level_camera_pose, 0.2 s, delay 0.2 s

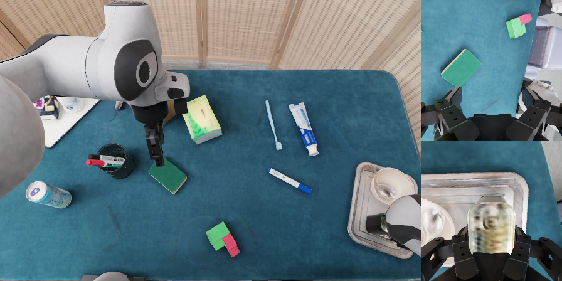R 508 771 50, 2 100 -2, -35 -1 -94, 54. L -122 622 216, 4 88 -47, 14 -47 -87, 85. Camera 847, 0 93 36, 100 0 0
R627693262502600498465499406054 L469656304504588453514453413085

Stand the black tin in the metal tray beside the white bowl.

R626693263500600500467500406075 L469655304504588453514453413085
